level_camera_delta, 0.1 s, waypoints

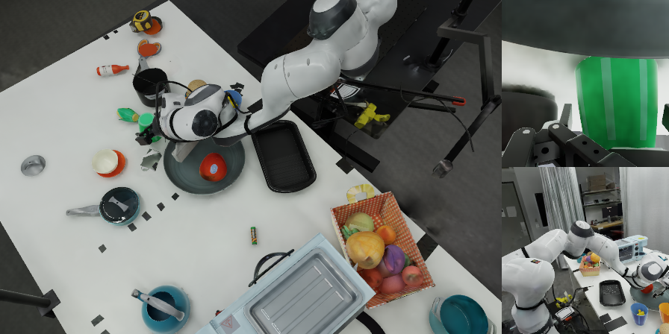R -335 1043 689, -64 65 41, -54 0 -84, 86. Camera 1081, 0 89 46, 100 0 0

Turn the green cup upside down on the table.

R500496500500500500500
